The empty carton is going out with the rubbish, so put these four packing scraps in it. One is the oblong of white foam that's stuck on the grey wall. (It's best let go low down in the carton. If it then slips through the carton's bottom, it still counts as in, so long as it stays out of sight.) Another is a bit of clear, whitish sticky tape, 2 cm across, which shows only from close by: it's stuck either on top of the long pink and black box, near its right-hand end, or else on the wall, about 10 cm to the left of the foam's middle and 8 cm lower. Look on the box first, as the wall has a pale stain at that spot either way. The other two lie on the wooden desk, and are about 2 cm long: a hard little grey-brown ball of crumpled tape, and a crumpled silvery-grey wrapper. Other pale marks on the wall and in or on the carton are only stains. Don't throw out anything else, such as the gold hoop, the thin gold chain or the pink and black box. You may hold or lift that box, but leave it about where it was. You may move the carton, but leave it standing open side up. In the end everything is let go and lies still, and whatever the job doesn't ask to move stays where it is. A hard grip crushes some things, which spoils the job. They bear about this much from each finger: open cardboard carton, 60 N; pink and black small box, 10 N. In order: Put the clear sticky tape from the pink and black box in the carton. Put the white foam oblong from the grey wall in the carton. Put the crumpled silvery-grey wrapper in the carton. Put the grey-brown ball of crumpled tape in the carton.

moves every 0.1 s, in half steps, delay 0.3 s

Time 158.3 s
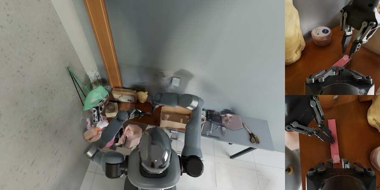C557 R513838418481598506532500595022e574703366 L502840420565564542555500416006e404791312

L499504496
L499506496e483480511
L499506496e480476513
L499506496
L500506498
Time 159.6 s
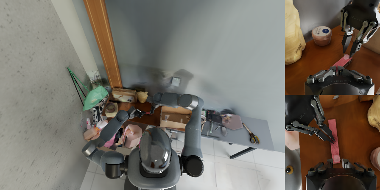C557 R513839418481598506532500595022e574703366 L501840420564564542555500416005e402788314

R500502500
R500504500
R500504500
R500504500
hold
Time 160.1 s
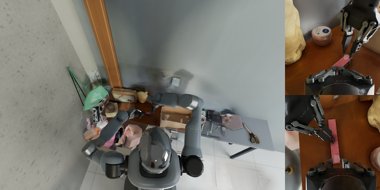C557 R513839418481598506532500595022e574703367 L501840420564564542555500416005e401788314

hold
R500502500
hold
R500502500
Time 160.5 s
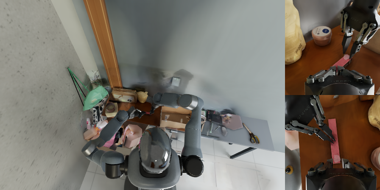C557 R513840418481598506532500595022e574704367 L501840420564564542555500416005e401788314

R500502500
R502504498
R502504498
R501502496
R501502496
R501504496
R501504496
R501504496
R500500500
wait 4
R500502500500500500486
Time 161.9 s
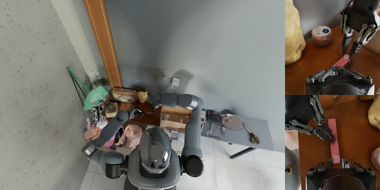C557 R513840418481598506532500595022e574704367 L501840420564564542555500416005e401788314

R500502500500500500486
R502502500502500500491
R500500498500500500493
R500500498500500500493
R500500498500500500493
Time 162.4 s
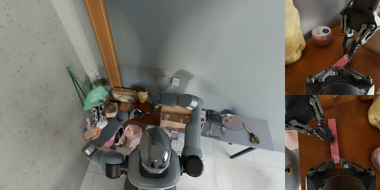C557 R513840418481598507532500595016e574704367 L501840420564564542555500416005e401788314

hold
R500498498500500500504
R500496498
R500492500
R500490500
R500486500
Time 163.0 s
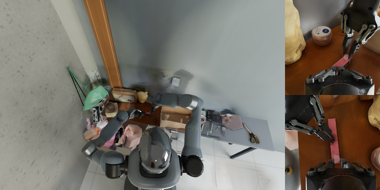C557 R513840418481598507532499595017e574704367 L501840420564564542555500416005e401788314

R500486502
R498490502
R498488502
R498484502
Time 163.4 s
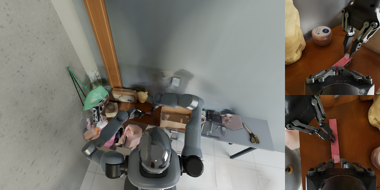C557 R513839417481598507532500595017e574703366 L501840420564564542555500416005e401788314

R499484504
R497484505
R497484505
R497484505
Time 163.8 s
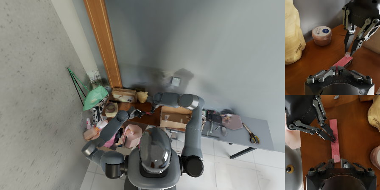C557 R513837417481598506532500595017e575702366 L501840420564564542555500416005e401788314

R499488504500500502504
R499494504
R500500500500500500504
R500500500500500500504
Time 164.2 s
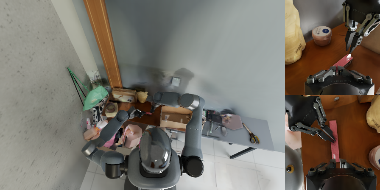C557 R513835417481598506532500595010e575700365 L501840420564564542555500416005e401788314

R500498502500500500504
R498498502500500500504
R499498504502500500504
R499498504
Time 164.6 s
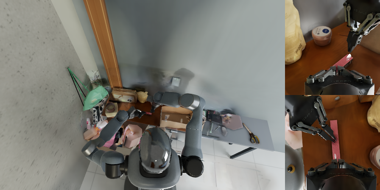C557 R514835416481598505532501595002e575700365 L501840420564564542555500416005e401788314

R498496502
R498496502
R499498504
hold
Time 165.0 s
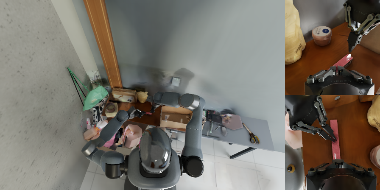C557 R514835416481598506532501595000e575701365 L501840420564564542555500416005e401788314

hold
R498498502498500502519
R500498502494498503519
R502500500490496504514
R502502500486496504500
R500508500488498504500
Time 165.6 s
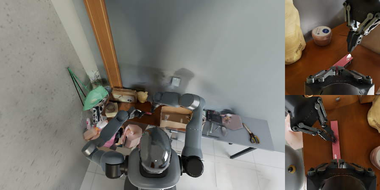C557 R513835416480598504531502595009e575701366 L501840420564564542555500416005e401788314

R499514504492498503500
R498518500
R498516500
R498512498
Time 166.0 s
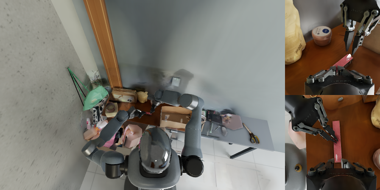C557 R513835416477597496529511595018e574703366 L501840420564564542555500416005e401788314

R498508498e509514503
R500504500500500500482e508510501
R500502500500502502482
R500500500500500500490
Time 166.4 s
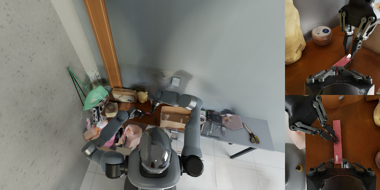C557 R512838416477597495528512595018e573706367 L501840420564564542555500416005e401788314

hold
hold
hold
hold
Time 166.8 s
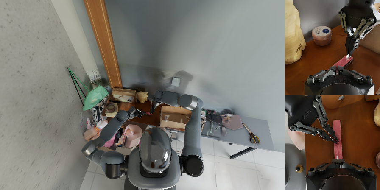C557 R512838416476597495528512595002e574707367 L501840420564564542555500416005e401788314

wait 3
R502498502
R502496502
R501494504
R500492502
R502490502
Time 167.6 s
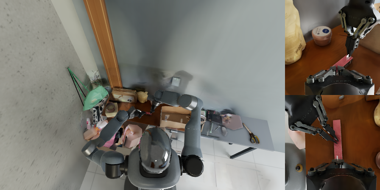C557 R512838416477597495528512595002e574707367 L501840420564564542555500416005e401788314

R502488502
R502494498
R502494498
R503492495
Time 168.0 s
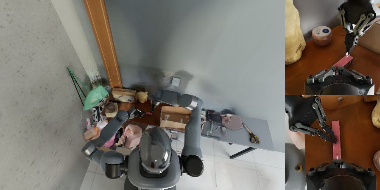C557 R513836417477597495528511595002e574706367 L501840420564564542555500416005e401788314

R504490497
R501492496
R501490496
R501492496
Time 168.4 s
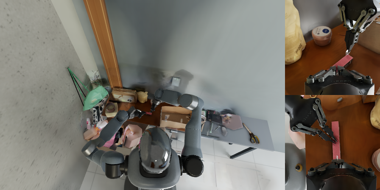C557 R513835417477597495528511595002e575705367 L501840420564564542555500416005e401788314

R502496498
R501500496
R499500496
R499500496
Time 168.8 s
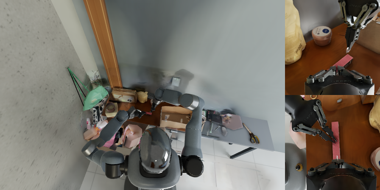C557 R513833417477597495528511595001e575703366 L501840420564564542555500416005e401788314

R499500496
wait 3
R504486497 L498486500
R508472497 L496472501
R522440497504502499499 L490462504498484500500
R535418492506504499499 L488456504494470501500
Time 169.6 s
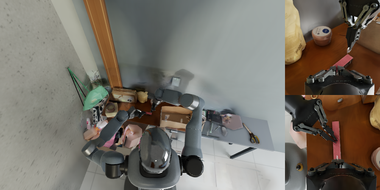C557 R514832417477597495528512595001e576702366 L501840420564564542555500416005e401787314

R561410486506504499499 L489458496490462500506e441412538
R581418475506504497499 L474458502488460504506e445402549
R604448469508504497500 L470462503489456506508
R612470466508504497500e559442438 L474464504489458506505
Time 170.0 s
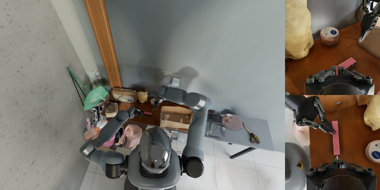C557 R520819416477597498530509595001e582693361 L498835421556567549568496427006e398784315

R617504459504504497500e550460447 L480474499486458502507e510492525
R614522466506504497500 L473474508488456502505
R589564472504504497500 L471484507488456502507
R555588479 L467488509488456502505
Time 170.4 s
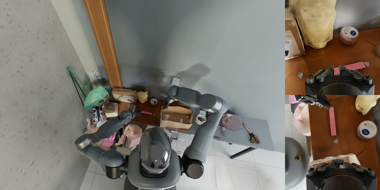C557 R541810411479598504533503594000e596681350 L489830422535575557589493455015e393773322

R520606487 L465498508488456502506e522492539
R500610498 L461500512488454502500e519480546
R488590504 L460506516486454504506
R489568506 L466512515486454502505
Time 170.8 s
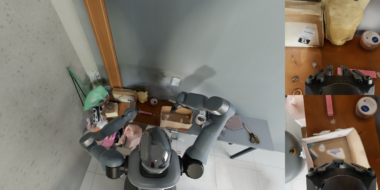C557 R557823406480598507535500594000e604685347 L481828424513581557599493488022e399776327

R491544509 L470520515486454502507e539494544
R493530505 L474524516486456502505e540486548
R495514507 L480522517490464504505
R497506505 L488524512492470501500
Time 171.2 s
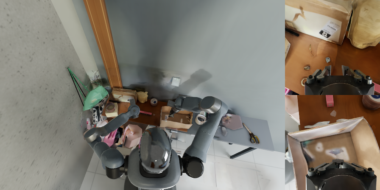C557 R555840406480598506535501594000e602695354 L473831426492587549597496523029e406775336

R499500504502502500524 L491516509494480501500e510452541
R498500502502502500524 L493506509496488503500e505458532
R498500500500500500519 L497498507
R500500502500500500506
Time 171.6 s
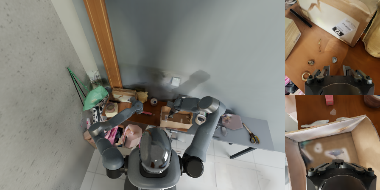C557 R555843407481598507535501594002e601698356 L470836428480590539589499546034e412771345

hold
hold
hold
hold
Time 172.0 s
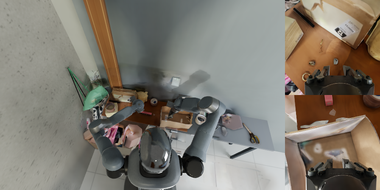C557 R555842407481598507535500593024e601697356 L469837429478590537587501549035e412766348

hold
R502486498
R506470497
R513434494
R521406491
R508384497
R494380499
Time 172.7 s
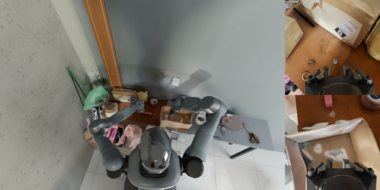C557 R555838407481598507535500593024e601694354 L469836429478590537587501550035e412766348

R464404506498518498500
R443430511497538496500
R411458514495546493500
R396476518494550491500e394474535
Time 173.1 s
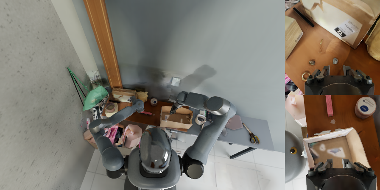C557 R556816407481598507539501592024e602681346 L469836429478590537587501549035e412766348

R392500523495550493500e357476541
R409516527494552491500
R431548527496540490500
R441572525499526492500
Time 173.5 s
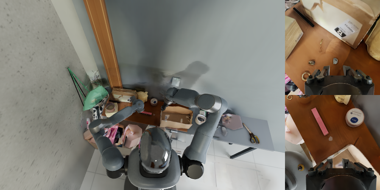C557 R536808410488599509569502572024e588676349 L469836429478590537587501549035e412766348

R470600517497514496500e486588555
R490616514e525608555
R505606503
R502586498
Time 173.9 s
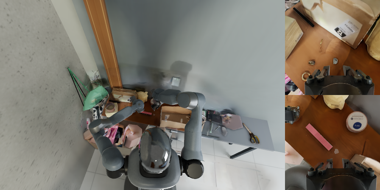C557 R521819415496600508586499552024e566681357 L469836429478590537587501549035e412766348

R504554501e523554517
R506536499e530544511
R500514502
hold
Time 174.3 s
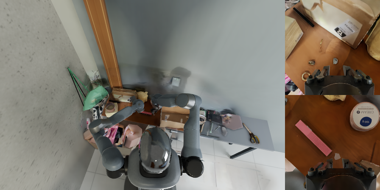C557 R522839416496600508586499551024e569698365 L469836429478590537587501549035e412766348

hold
hold
hold
R502504502500504500500
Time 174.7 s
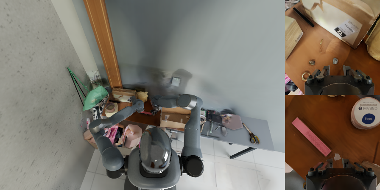C557 R522842416496600508586500551024e572703367 L469836429478590537587501549035e412766348

R502510502500508500500
R500514500
R500512498e519524503
R500510498e523524502
R498510498
R498508498
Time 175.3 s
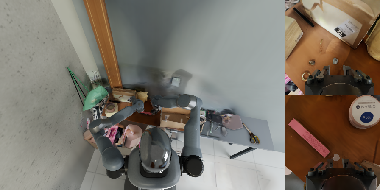C557 R522844416496600508588499548024e573704367 L469836429478590537587501549035e412766348

R498508498
R498504498
hold
hold
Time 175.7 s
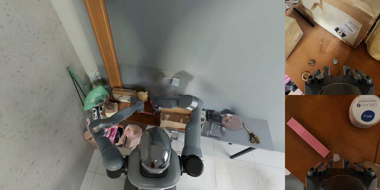C557 R522845416496600508588500548024e575707367 L469836429478590537587501549035e412766348

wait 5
R500502498500500500495
R500502498500500500495
hold
hold
hold
hold
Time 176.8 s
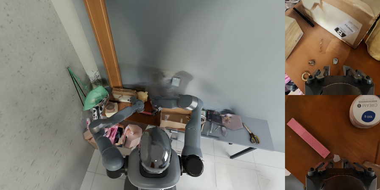C557 R522845416496600508588500548020e575708367 L469836429478590537587501549035e412766348

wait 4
R502502498500500500489
R502502498500500500489
R502502498500500500493
R502502498500500500493
R502502498500500500493
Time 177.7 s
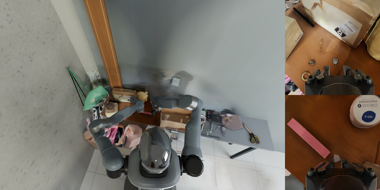C557 R522846416496600508588500548016e575708367 L469836429478590537587501549035e412766348

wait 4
R502500500500500500504
R500496502
R500494502
R500490502
R500486502
R500484502e514500498
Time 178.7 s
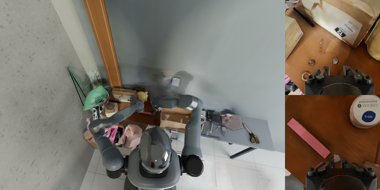C557 R522846416496600508588500548016e575707367 L469836429478590537587501549035e412766348

R500486502e514500498
R498488500
R498490498
R498492502
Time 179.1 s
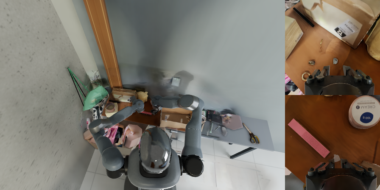C557 R522843416496600508588499548016e576707367 L469836429478590537587501549035e412766348

R498496502
hold
R498496502
R498496502
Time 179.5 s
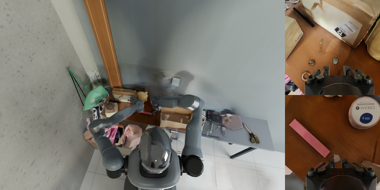C557 R522842416496600508588499548016e577706367 L469836429478590537587501549035e412766348

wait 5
R500490500
R500482500
R496458499
R495442497
R494422501
R498412498
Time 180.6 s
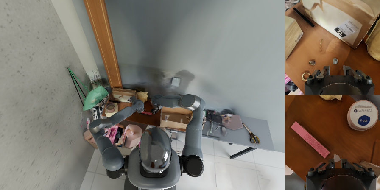C557 R522839417496600508588500547016e577703366 L469836429478590537587501549035e412766348

R514410496e441388457
R531414493e441392447
R561436488
R576452482
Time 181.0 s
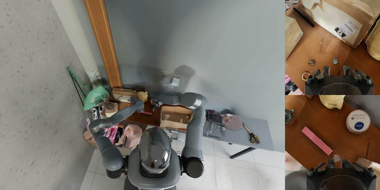C557 R521823416494600508588501547016e574690361 L469836429478590537587501549035e412766348

R589480472
R588494470
R586520468
R582534471
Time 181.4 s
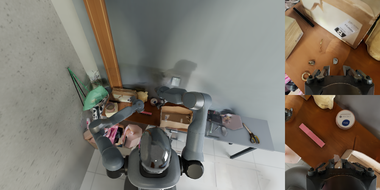C557 R533810414496599509588500548016e574675352 L469836429478590537587501549035e412766348

R565560474
R549578480
R528590483e491544536
R515594490e482550539
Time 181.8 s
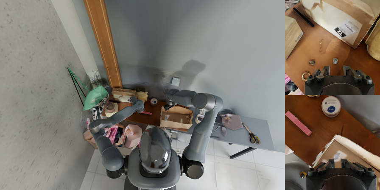C557 R550814410496599510588499547016e585674349 L469836429478590537587501549035e412766348

R504584497
R504574499
R502556502
R502546500
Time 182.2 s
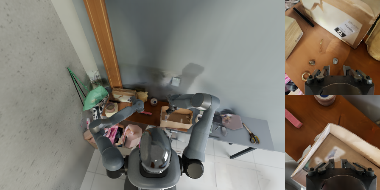C557 R554831408495600509588500547016e585683355 L469836429478590537587501549035e412766348

R502530502
R502522500
R502512502e509512503
R502506500e508508501
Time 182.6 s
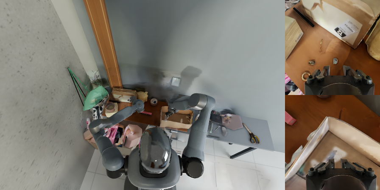C557 R554842408495600508588500547016e584691360 L469836429478590537587501549035e412766348

R500502500500500500514
R502502500500498500514
R502502498500498498511
hold
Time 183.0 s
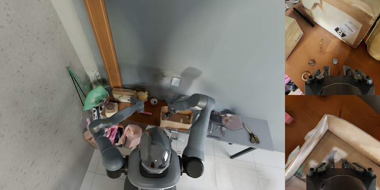C557 R555844408496600508588500547017e585693360 L469836429478590537587501549035e412766348

hold
hold
hold
hold
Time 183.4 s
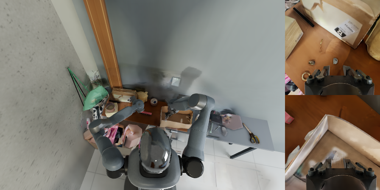C557 R555844408496600508588499548030e585692360 L469836429478590537587501549035e412766348

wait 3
R500484500
R500468500
R499430504
R498402502
R500378510
R500370512
R499378520515506504500
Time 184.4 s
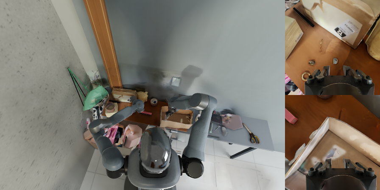C557 R555834408497600508588499548030e586686356 L469836429478590537587501549035e412766348

R500392524527510506500
R504410515538516508511e520432420
R505420517548520509511e528442421
R508428513550520506515
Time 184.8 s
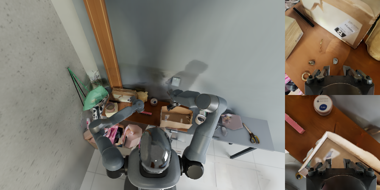C557 R555809412496599515589497546030e589671344 L469836429478590537587501549035e412766348

R504430512550520508510
R504428515550520508513
R505430517550520508509e550508472
R507430521550520508512e545518489
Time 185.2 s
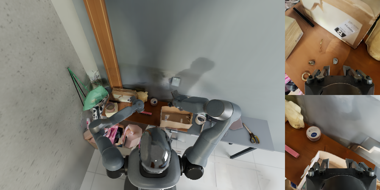C557 R557792418496586550595488529044e595661330 L469836429478590537587501549035e412766348

R501432520548518511509
R504432528550518510512
R507436533550520508509
R508454537548520507512
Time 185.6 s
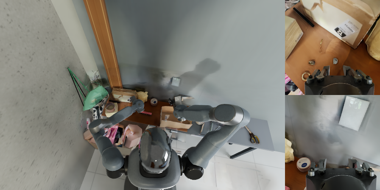C557 R559775425502560580599486508059e601661326 L469836429478590537587501549035e412766348

R505464542548518507509e538604587
R509480541539516506510e595646578
R521486541538520512506e585652566
R515502530524512508505
